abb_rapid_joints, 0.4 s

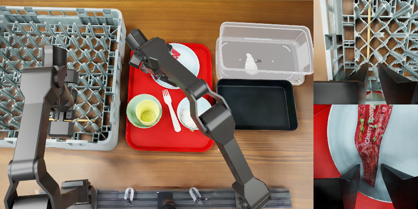R joints 37 145 125 -64 15 63, 438 21 22, 24 -14 -96, -47 -88 1, 31. L joints 5 84 72 -75 -6 -85, 254 286 157, 5 11 -99, 100 -1 5, 14. Camera 26 32 900, 31 0 -95, 0 -100 0
T_ROB_R: MoveAbsJ [36.7,144.8,124.9,-63.6,14.7,63.4], vmax, fine, tool0;
T_ROB_R: g_MoveTo 31.4;
T_ROB_L: MoveAbsJ [4.7,83.5,71.7,-74.8,-5.9,-84.7], vmax, fine, tool0;
T_ROB_L: g_MoveTo 13.9;

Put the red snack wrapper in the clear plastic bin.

T_ROB_R: MoveAbsJ [36.6,145.1,124.7,-63.4,14.4,63.1], vmax, fine, tool0;
T_ROB_R: g_MoveTo 25.0;
T_ROB_L: MoveAbsJ [16.5,81.0,72.0,-72.2,-2.5,-73.3], vmax, fine, tool0;
T_ROB_L: g_MoveTo 15.2;
